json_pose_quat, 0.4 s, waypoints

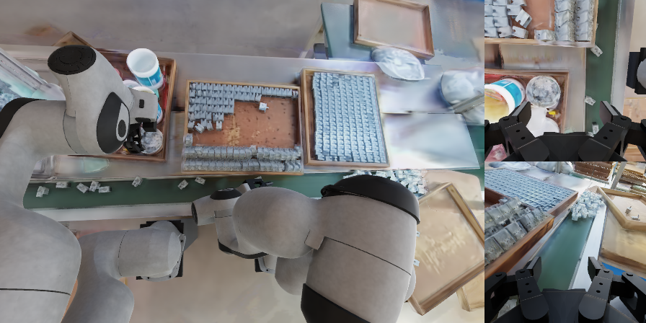R 164 -209 128, 22 -87 -44, -92 -33 19, 58. L 331 229 315, 0 0 -100, -100 -1 0, 85. Camera 82 0 960, 24 -11 -96, -3 -99 10
{"right": {"position": [0.164, -0.209, 0.128], "rotation": [0.367, 0.722, -0.445, 0.381], "gripper": 0.058}, "left": {"position": [0.331, 0.229, 0.315], "rotation": [0.001, 0.709, -0.705, -0.001], "gripper": 0.085}}

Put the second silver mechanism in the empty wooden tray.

{"right": {"position": [0.176, -0.159, 0.070], "rotation": [0.272, 0.797, -0.357, 0.404]}}
